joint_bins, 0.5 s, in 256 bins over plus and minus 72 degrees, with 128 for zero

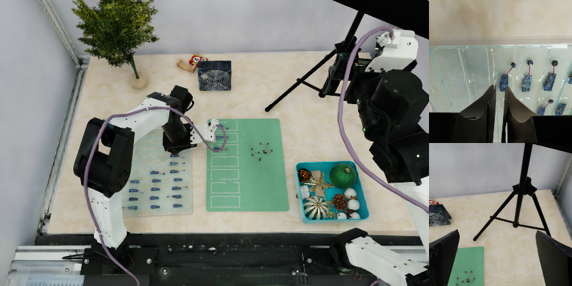R joints 21 56 78 -28 24 4, 315 -265 424, 99 -7 -11, -8 -100 -4, 86. L joints -24 113 80 -52 10 63, 336 161 32, -1 -20 -98, -100 -5 2, 12. Camera -155 16 959, 49 2 -87, 0 -100 -2

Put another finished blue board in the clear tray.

128 128 128 128 128 128 255 113 144 158 117 127 122 37
